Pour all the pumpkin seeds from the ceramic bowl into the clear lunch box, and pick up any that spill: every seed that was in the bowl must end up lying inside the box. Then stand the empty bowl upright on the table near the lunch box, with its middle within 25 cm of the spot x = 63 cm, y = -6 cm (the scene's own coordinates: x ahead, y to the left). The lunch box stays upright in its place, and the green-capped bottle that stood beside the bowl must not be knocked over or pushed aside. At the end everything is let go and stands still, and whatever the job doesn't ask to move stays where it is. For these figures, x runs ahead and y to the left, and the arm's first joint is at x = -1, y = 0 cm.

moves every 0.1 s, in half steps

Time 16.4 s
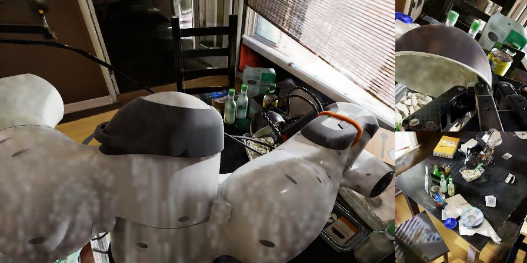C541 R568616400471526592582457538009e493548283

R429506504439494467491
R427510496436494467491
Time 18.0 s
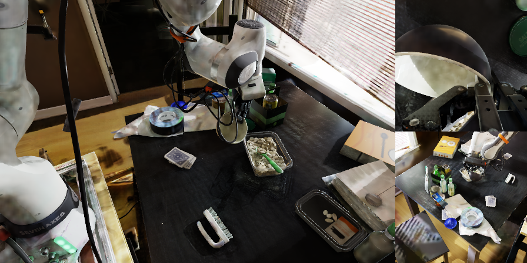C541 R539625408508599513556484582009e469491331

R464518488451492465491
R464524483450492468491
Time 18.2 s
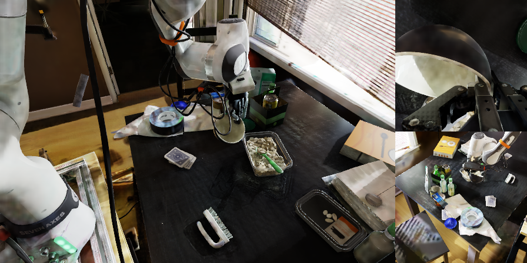C541 R537626408515599504554488583009e466490337

R468528483451492470491
R476530486451492470491
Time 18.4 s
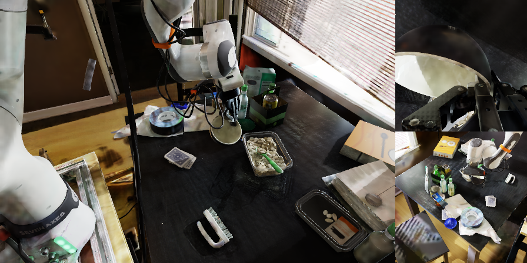C541 R534628407522597492553495585009e462490342

R483534489450490471491
R489544492450490471491
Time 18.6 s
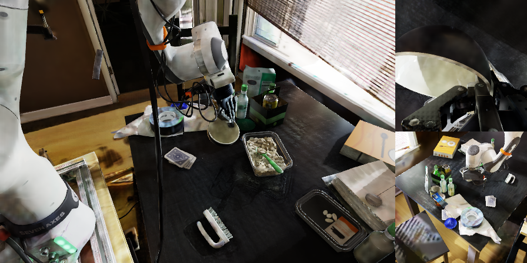C541 R531629406531592477552503585009e459491349

R494554497450488471491
R498568496450488471491
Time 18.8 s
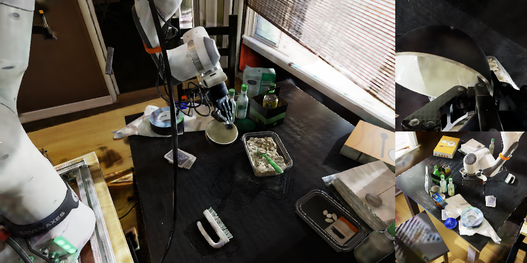C541 R530630405537587469552508585009e458493353

R501578497448488472491
R506588499463490482491
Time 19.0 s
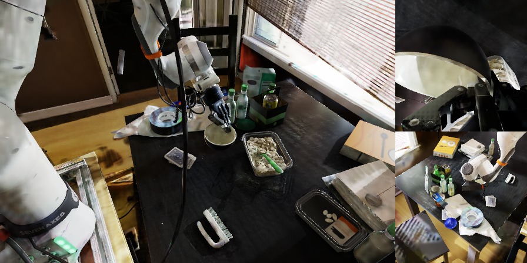C541 R529634405544580458552515584009e457498359

R508596502476490490491
R513582499486492496491
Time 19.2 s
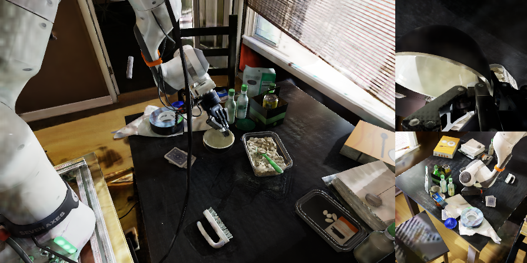C541 R528640406547575454553519583009e457503365

R515562494493492499491
R513540495494492501491
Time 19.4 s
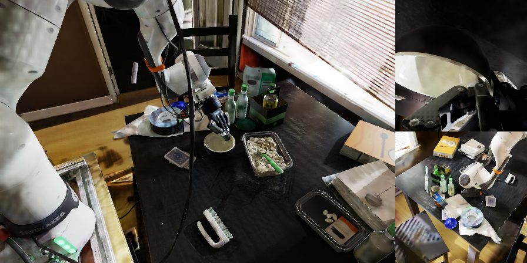C541 R530645405547574452553519582009e459507367

R507526496494490501491
R502520499496490502528
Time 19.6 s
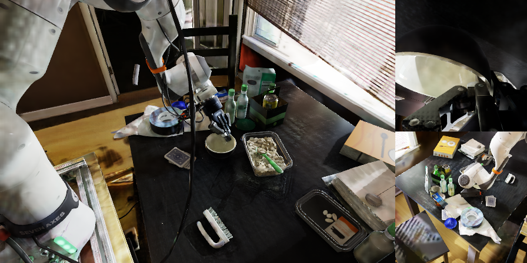C541 R531646405547574452554519582009e459508368

R498518496495490503528
R498518496495490503527
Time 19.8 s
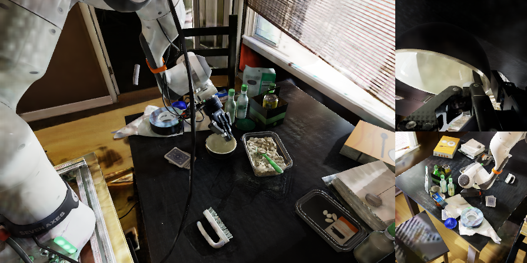C541 R531645406548574452553519582022e459508368

R494518494495490503519
R474490512495490503510
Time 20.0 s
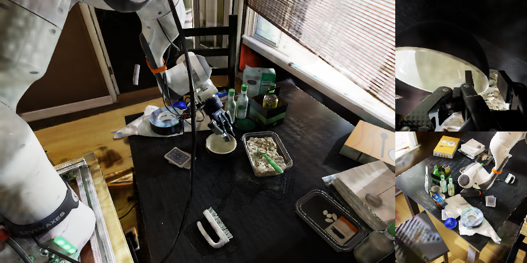C541 R531645406549573452553519583036e459508368

R453462530495492503500
R454416528496494505500
